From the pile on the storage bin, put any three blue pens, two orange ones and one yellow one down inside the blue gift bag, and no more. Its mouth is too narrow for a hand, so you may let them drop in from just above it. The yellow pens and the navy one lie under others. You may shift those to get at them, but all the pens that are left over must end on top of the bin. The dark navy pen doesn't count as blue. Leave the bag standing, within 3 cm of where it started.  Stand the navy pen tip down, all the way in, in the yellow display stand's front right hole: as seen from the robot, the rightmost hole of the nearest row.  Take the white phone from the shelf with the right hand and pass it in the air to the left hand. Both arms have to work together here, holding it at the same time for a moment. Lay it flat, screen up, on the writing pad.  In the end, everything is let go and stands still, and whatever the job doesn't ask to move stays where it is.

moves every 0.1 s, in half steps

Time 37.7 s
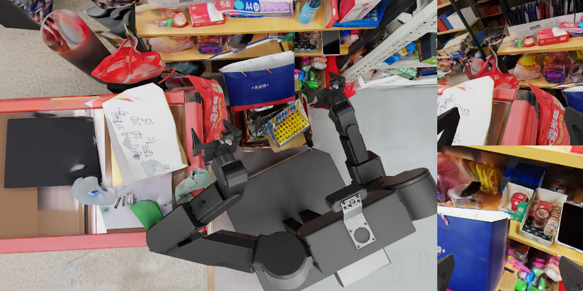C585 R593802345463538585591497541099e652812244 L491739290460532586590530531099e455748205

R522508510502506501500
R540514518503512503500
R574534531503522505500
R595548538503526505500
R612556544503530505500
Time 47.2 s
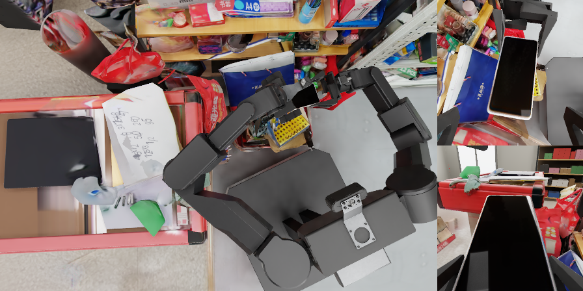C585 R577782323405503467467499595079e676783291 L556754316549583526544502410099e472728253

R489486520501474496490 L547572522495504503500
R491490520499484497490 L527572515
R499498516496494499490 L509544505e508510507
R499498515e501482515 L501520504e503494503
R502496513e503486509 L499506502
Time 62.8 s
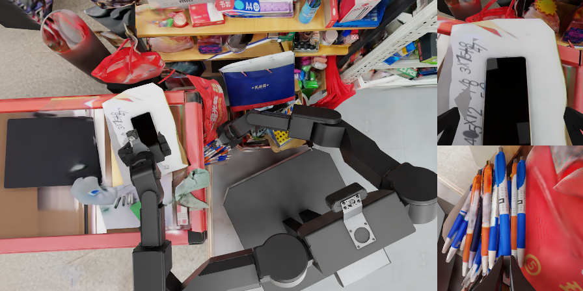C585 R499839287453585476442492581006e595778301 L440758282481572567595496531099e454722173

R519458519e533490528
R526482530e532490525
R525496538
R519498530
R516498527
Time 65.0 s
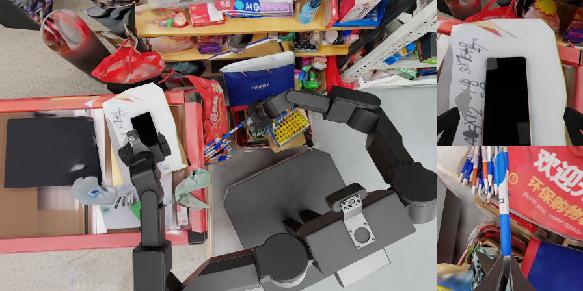C585 R529819308450586486451485586006e629774314 L440758282481572567595496531099e454722173

R583470585512522502500
R580472588512524502500e583496497
R577474591512524502500e578494495
R577476591514526503500
R582480595515526501500
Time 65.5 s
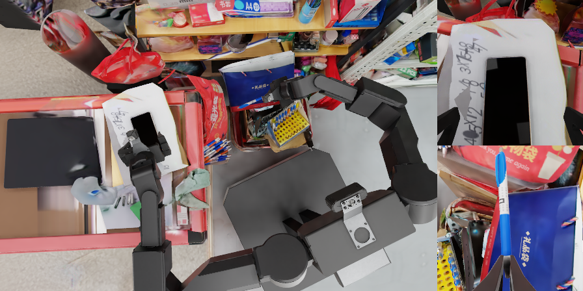C585 R548810332448585507470474592006e648770315 L440758282481572567595496531099e454722173

R583478598514526503500
R569492597513520500500
R555504594509516499500
R533522598505512497500
R523528607503510497500
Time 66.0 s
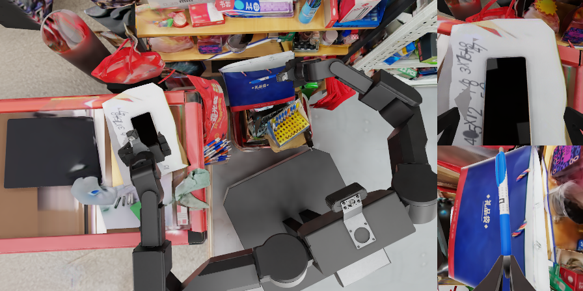C585 R560809353447582519481466592006e657765316 L440758282481572567595496531099e454722173

R517532592499510496500
R505534567499508496500
R488526523498502499524
R481516500496498499524
R470506488497496501516
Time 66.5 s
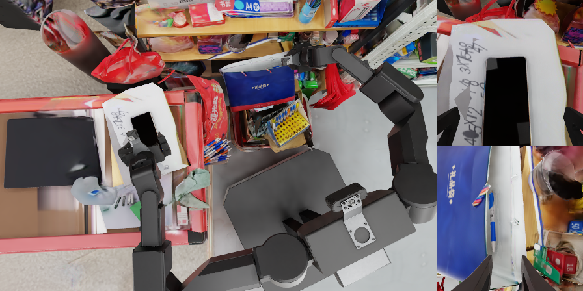C585 R566813366450584523485466593028e655761318 L440758282481572567595496531099e454722173

R470506490
R468506487
R468506487
R469504485
R469502485
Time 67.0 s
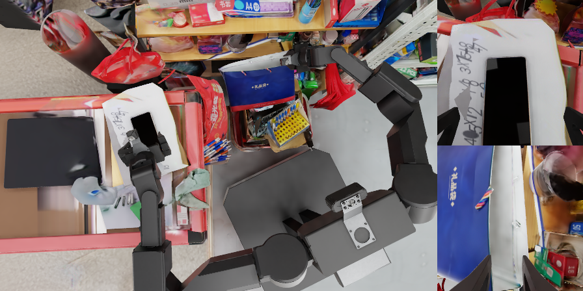C585 R564813365450584522485466593029e654761318 L440758282481572567595496531099e454722173

R477500488
R491502495
hold
hold
R498492474500500500495
R494484449500500500495
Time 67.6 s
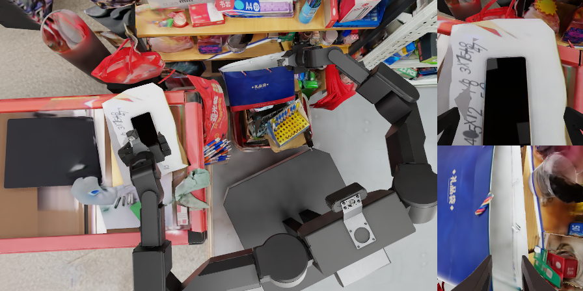C585 R562812363451584523485466593026e653763318 L440758282481572567595496531099e454722173

R476476401494492504492
R474482382493488502492
R457498376490480505492
R438512378485474508493
R420526374481472506500
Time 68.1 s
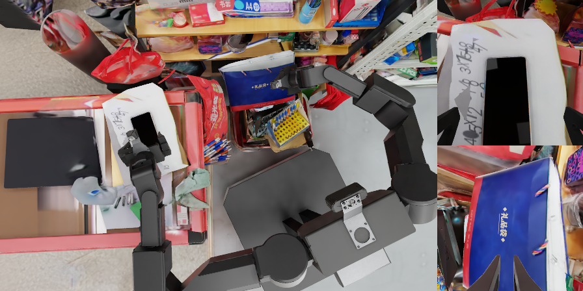C585 R552811340447584511476472593011e651769315 L440758282481572567595496531099e454722173

R408530366479470506500
R414532368477470505500
R419534376478472503500e427544478
R422536381478474503500e424544474
R422540381478476503500
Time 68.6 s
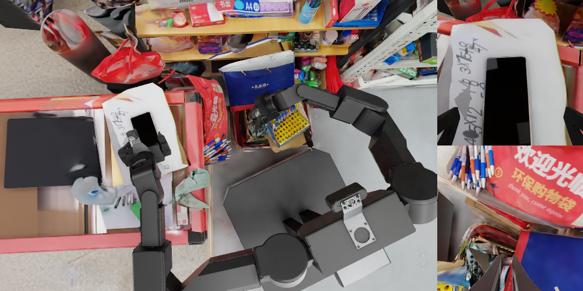C585 R530817310443581485454485588011e633778311 L440758282481572567595496531099e454722173

R424540392480478502500
R425546397483482501500
R427552410488488498500
R431556418491492497500
R433558431495496496500
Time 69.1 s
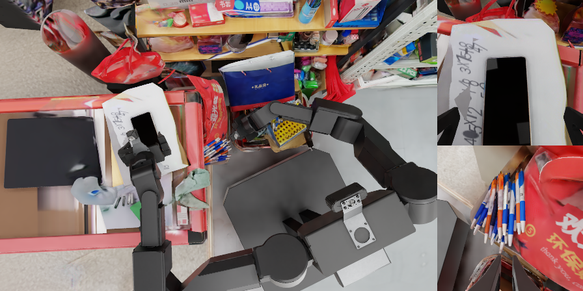C585 R510825289444578471444491582011e613782305 L440758282481572567595496531099e454722173

R431560437495498496500
R443562445495500496500
R456564456495500496500
R483564475497500495500
R499566491498502493500
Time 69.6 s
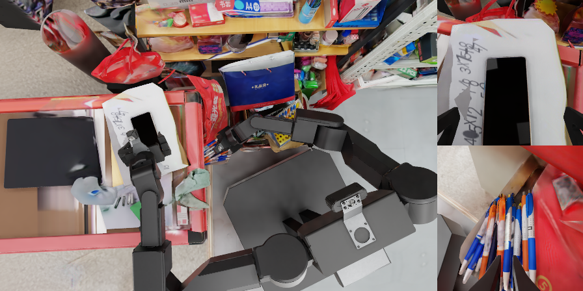C585 R497837280444577469443491582011e599783298 L440758282481572567595496531099e454722173

R508544496
R509526492
R504510489
R502506488
R502508488
R502506488
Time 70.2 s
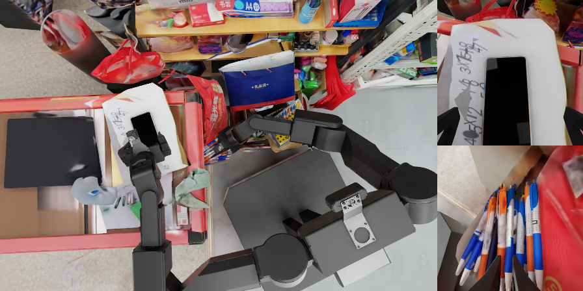C585 R498841280446578469443493582011e598783298 L440758282481572567595496531099e454722173

R503504492
hold
hold
hold
R497512497
R496524494499500504500
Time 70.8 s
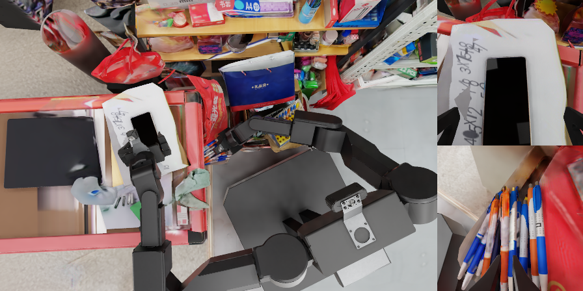C585 R498842279444577468443493582011e598784297 L440758282481572567595496531099e454722173

R497524495
R504516499
R501506503
hold
hold
R502506501
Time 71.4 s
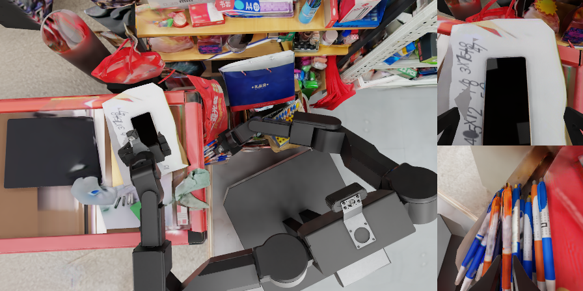C585 R498844279444577468444493582011e597784296 L440758282481572567595496531099e454722173

R501512498
R501516496
R503520497
R501520498
R502520501
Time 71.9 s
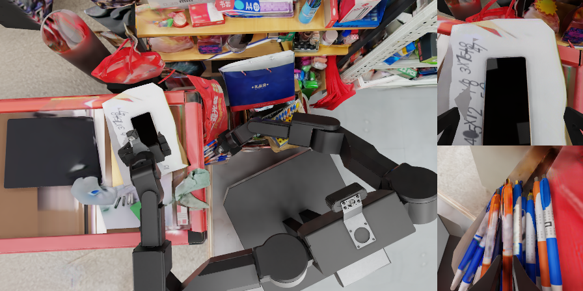C585 R498847278444576468443493582011e596784296 L440758282481572567595496531099e454722173

R502514501
R503510503e494492504
R505508504
R506506508
R500498513
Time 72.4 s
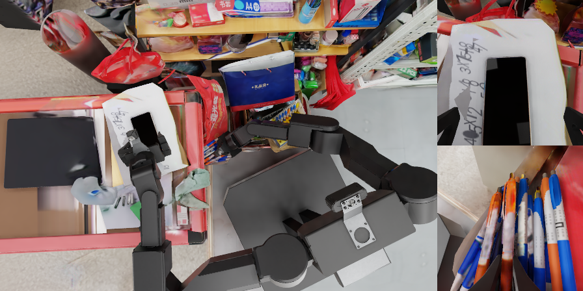C585 R498850277445577468443493582011e595784295 L440758282481572567595496531099e454722173

R502498513
R500496513
R499496510
R501496509
R502498507
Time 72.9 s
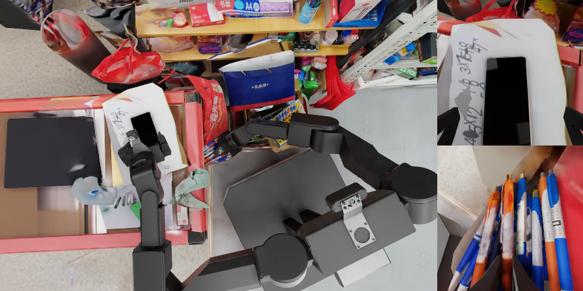C585 R498849277445577468443493582011e595784296 L440758282481572567595496531099e454722173

R502498507
R503500505
R503500505
R503500505
R503500505
R503500505
R503502505
R503502505
R503502505
R501500504
R501500503501500498495
R501500503500500500495
R503502499500500500495
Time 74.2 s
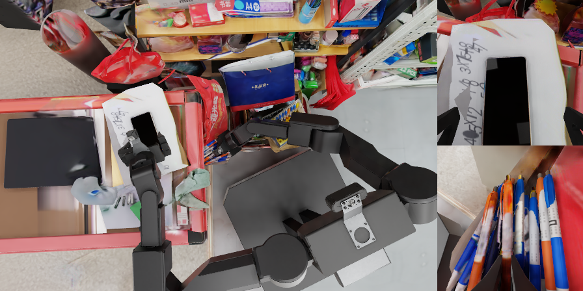C585 R498849278445577468443493582008e595783296 L440758282481572567595496531099e454722173

R503502499500500500495
R501502496500498500495
R503490497500498500506
R504476499
R506458502
R513452513
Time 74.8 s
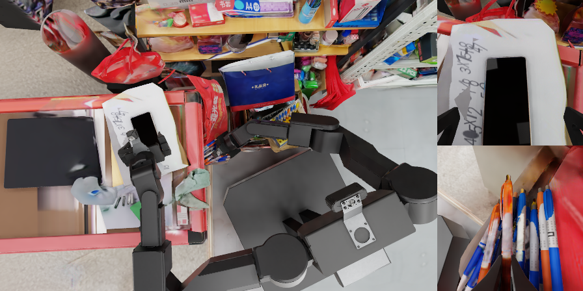C585 R496843275445577467442493581008e595783296 L440758282481572567595496531099e454722173

R525462527
R535476539
R531494534
R521502524
R517506518
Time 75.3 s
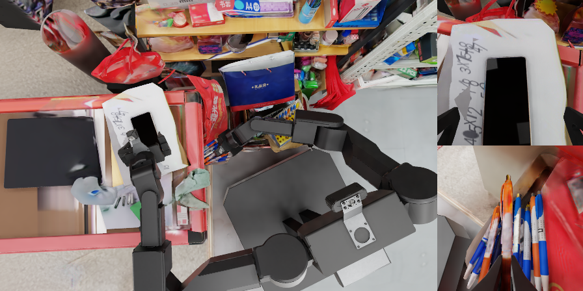C585 R498837277444576467442493581008e599783298 L440758282481572567595496531099e454722173

R517508518
R517508518
R515508518
R512506515
R505502504
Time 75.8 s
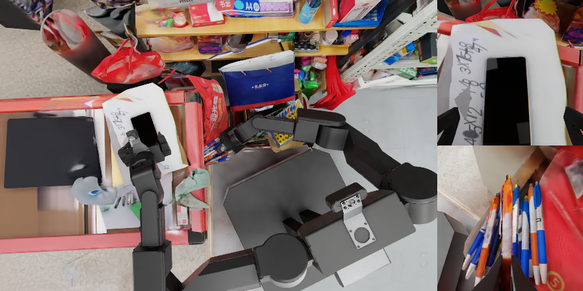C585 R500839280445577468443493582008e601783299 L440758282481572567595496531099e454722173

hold
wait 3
R518488515
R535476527
R561458552
R576444564502502501500
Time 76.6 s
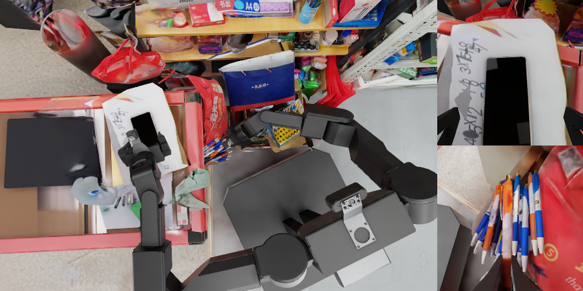C585 R509833285446577467443495582008e610783303 L440758282481572567595496531099e454722173

R579434577506506502500
R578434581508508501500
R575440584513512500500
R573444590516514501500
R570452598517520499500
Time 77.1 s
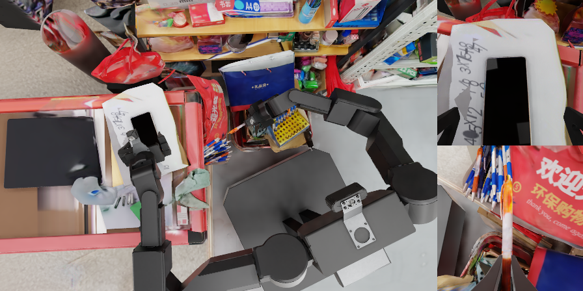C585 R529820307444580480452488587008e631778311 L440758282481572567595496531099e454722173

R568458605520524498500
R564460604520526498500e565484507
R564460604522526499500e560486503
R563464606522528499500
R570474606521528494500
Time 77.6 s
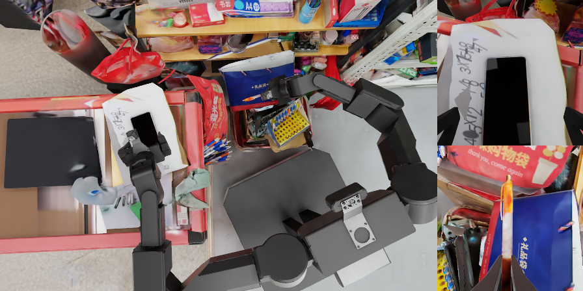C585 R545811334444583507474475593008e646772314 L440758282481572567595496531099e454722173

R557484606518522496500
R543488605516518497500
R527512602508514496500
R523532601504508495500
R517540588500508494500
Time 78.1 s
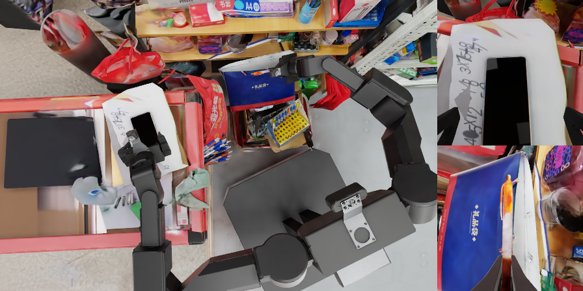C585 R554810357445581520483465592008e650766317 L440758282481572567595496531099e454722173

R507536566497506495500
R493528527499502496523
R482518502499500497523
R477512488498496499515
R475510487
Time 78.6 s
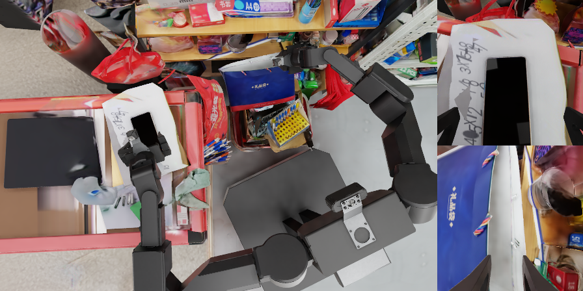C585 R557813365448582522486466593029e649763319 L440758282481572567595496531099e454722173

R477508488
R475508487
R473504487
R471502486
R472500484
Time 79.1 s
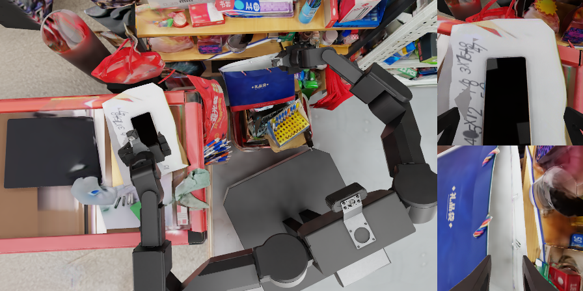C585 R556814364448583521485466593029e648764319 L440758282481572567595496531099e454722173

R480500489
R495500496
hold
hold
R496490473500500500495
R494480447500500500495
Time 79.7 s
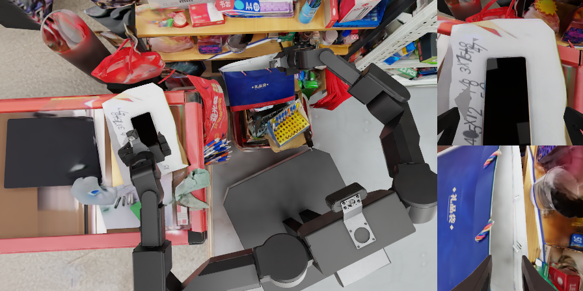C585 R554813362450584523485466593026e646765318 L440758282481572567595496531099e454722173

R474474396494494504492
R473486373491492501492
R456506363485486499492
R435518362481482500500
R415528357478480501500
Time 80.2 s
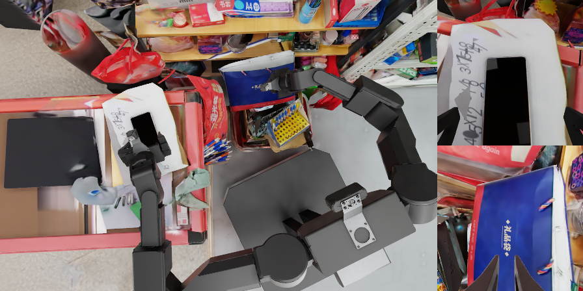C585 R544812337450586512478474594014e643772314 L440758282481572567595496531099e454722173

R415536351475480498500
R424538356474482495500
R426536363476484496500e424550462
R427538366476486496500e424550457
R428546364474486495500
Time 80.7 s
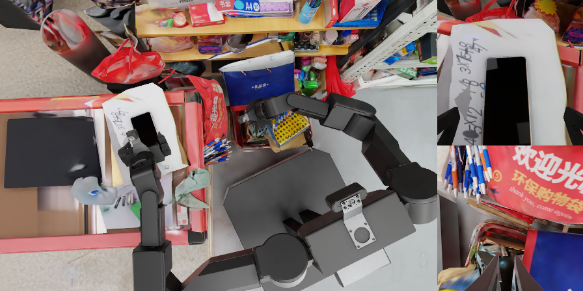C585 R524818305453588490464491593014e625782307 L440758282481572567595496531099e454722173

R440558385480490496500
R448570404485494495500
R459586423492498493500
R464592433494500494500
R479582449493500496500
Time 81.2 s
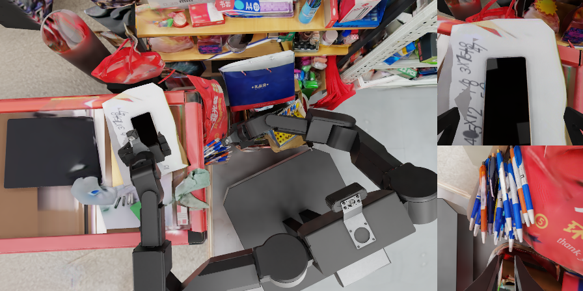C585 R511833286454587482460498592014e611788299 L440758282481572567595496531099e454722173

R494574466495500496500
R507566485497502495500
R512562489496502494500
R509540486495500496500
R508522488
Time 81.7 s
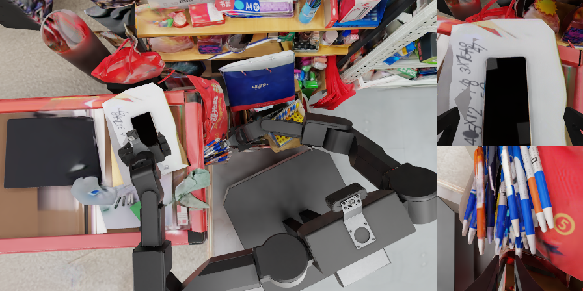C585 R511844285456588482461499592014e609790296 L440758282481572567595496531099e454722173

R503510486
R503508486
R503510486
R503508486
R502508488
R503506492
R501502496
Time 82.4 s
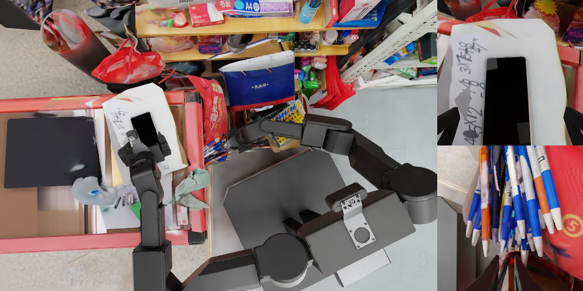C585 R511845284456588481461500592014e609790295 L440758282481572567595496531099e454722173

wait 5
R499508497501508498500
R497516495501514496500
R498520489501508496500
R496514492501504498500
R499514504
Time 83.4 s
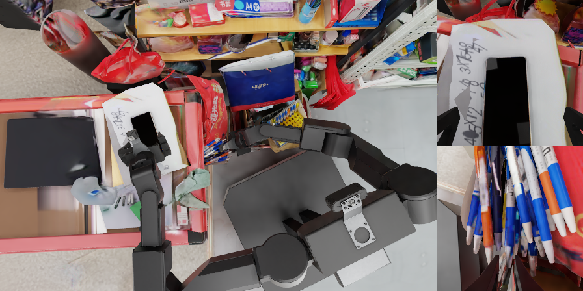C585 R511848282457589484467501594014e608792293 L440758282481572567595496531099e454722173

R504518508
R505516504501500498495
R505510504501500498495
R503504503502500501495
R501502504502500501495
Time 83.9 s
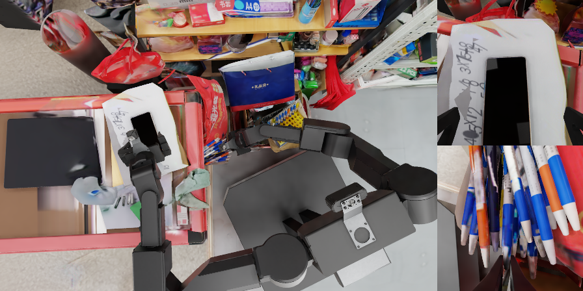C585 R511850282457589484467501594006e608792292 L440758282481572567595496531099e454722173

R503502503501500498495
R503502503501500498495
R501502503500500500495
R501502503500502500495
R511496506501502498506
R518490508
R537486515
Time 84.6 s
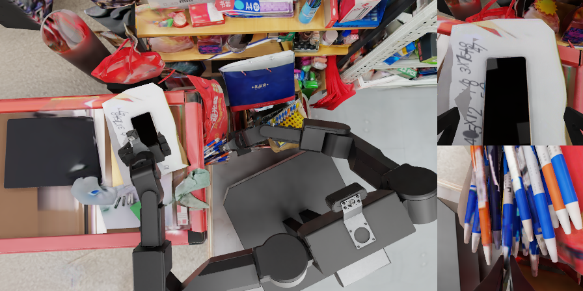C585 R511849281458589484466500594005e609793292 L440758282481572567595496531099e454722173

R554484527
R565470539
R581470559503506497500
R567468557503506497500
R549466542503506499500
